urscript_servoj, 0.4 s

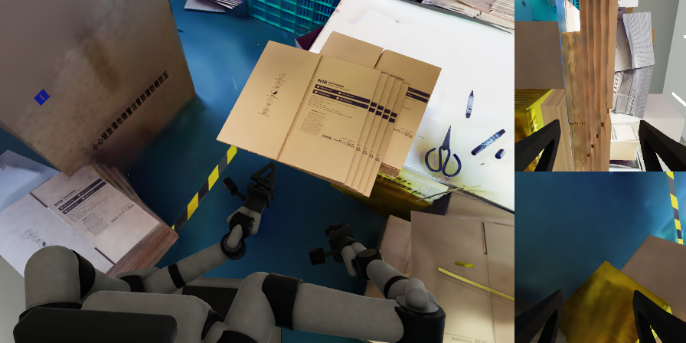R joints 31 107 -9 -115 -23 -7 5, 313 -382 342, 52 25 -82, 74 34 58, 57. L joints 7 0 -61 -93 83 -38 1, 447 -183 510, 93 -37 0, 0 0 100, 63. Camera 3 -196 1415, 44 5 -90, 6 -100 -3
servoj([0.5418, 1.8706, -0.1574, -2.0139, -0.4064, -0.1266, 0.0832]) # right
rq_move(95) # right
servoj([0.1217, 0.0085, -1.0565, -1.6243, 1.4478, -0.6547, 0.0180]) # left
rq_move(76) # left

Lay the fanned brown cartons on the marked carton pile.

servoj([0.5346, 1.8652, -0.1702, -2.0146, -0.4088, -0.1283, 0.0787]) # right
rq_move(92) # right
servoj([0.1360, -0.0404, -1.0817, -1.5780, 1.4194, -0.6830, 0.0201]) # left
rq_move(78) # left
